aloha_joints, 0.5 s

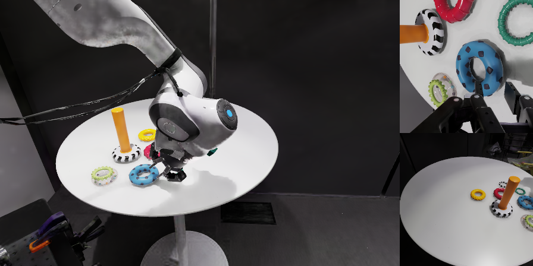R joints 7 23 -23 -126 51 112 119, 470 15 62, -13 67 -73, 14 -72 -68, 33. Camera 170 -488 518, 60 62 -50, 71 -70 -1
[0.118, 0.409, -0.394, -2.194, 0.898, 1.950, 2.069, 0.38]

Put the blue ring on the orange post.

[0.119, 0.472, -0.348, -2.201, 0.956, 2.007, 2.030, 0.38]
